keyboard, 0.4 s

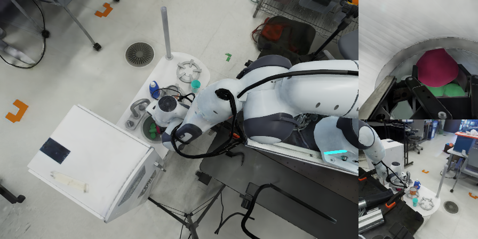R -91 1081 272, -14 99 -3, 12 -1 -99, 56. Camera 1060, 0 96 28, 100 0 0

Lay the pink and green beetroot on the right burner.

> s2 e3 z15
